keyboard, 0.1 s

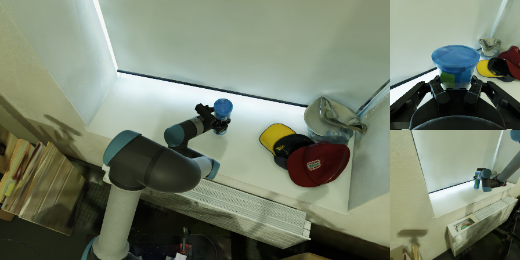R 118 1098 640, 70 42 57, 63 1 -78, 71. Camera 1257, 0 89 46, 100 0 0

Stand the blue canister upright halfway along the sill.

> a1 x40
